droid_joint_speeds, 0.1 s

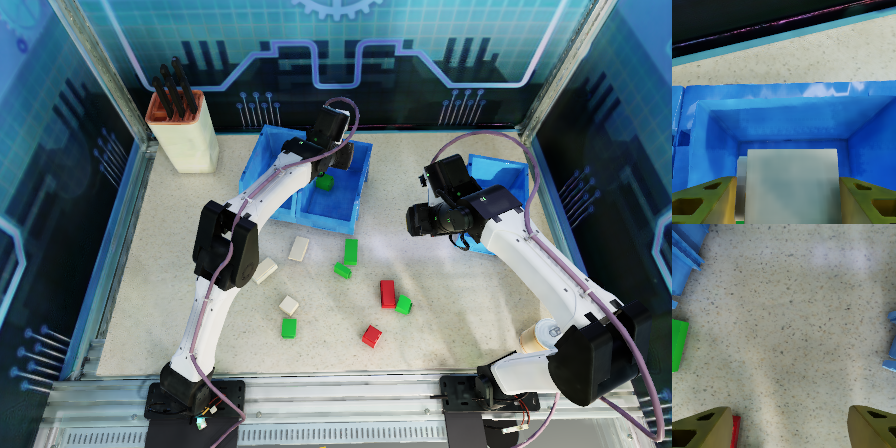R joints 24 81 71 -53 6 15, 319 -186 190, 46 9 -88, 14 -99 -3, 54. L joints -31 135 123 -32 -11 -12, 556 6 149, 70 -20 -69, -27 -96 1, 42. Camera -118 22 918, 51 -2 -86, -2 -100 1

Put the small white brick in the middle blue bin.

[-0.01, -0.06, -0.07, -0.01, 0.00, 0.02, 0.44, -0.02, 0.06, 0.06, 0.04, -0.01, -0.01, 1.00]
